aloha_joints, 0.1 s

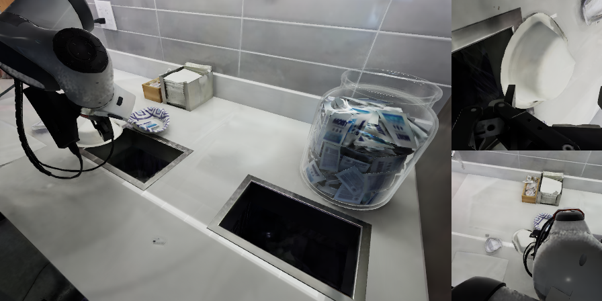R joints -25 3 14 -143 67 129 -54, 478 47 74, 22 69 -69, 10 69 72, 88. Camera 233 -568 395, 66 45 -60, 57 -82 2
[-0.441, 0.053, 0.236, -2.499, 1.162, 2.249, -0.938, 0.99]

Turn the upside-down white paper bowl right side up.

[-0.450, 0.121, 0.227, -2.486, 1.213, 2.254, -0.934, 1.00]
